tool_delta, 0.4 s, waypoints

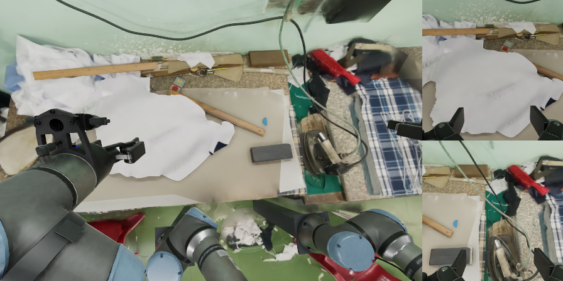R 516 428 139, -4 88 48, 100 0 9, 88. L -203 438 83, -1 88 48, 100 -2 6, 87. Camera 849, 4 98 20, 100 -4 0

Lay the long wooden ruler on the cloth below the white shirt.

L506526533503496488500
